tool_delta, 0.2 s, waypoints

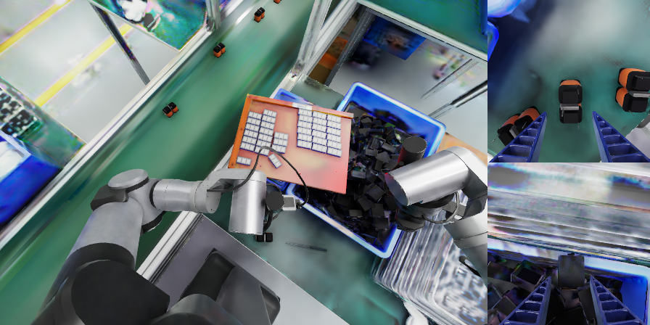R 452 613 36, 48 85 -21, -40 0 -92, 44. L 44 698 61, 17 98 2, 6 1 -100, 53. Camera 756, 0 95 30, 100 0 0

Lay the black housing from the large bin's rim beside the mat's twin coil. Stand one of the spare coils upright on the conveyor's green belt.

R495500519500500500499 L498502525499500500501
